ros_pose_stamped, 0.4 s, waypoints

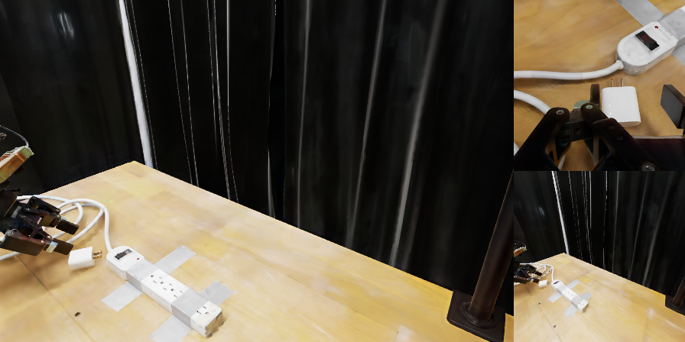R 434 175 70, 63 -41 -66, -54 -84 1, 61. Camera 275 -424 451, 71 56 -43, 62 -78 0
pose: {position: {x: 0.4337, y: 0.1753, z: 0.0699}, orientation: {x: 0.873, y: -0.255, z: 0.397, w: 0.121}}
gripper: {position: 0.0611}

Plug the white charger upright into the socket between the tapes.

pose: {position: {x: 0.4295, y: 0.1770, z: 0.0815}, orientation: {x: 0.871, y: -0.244, z: 0.411, w: 0.116}}
gripper: {position: 0.0618}
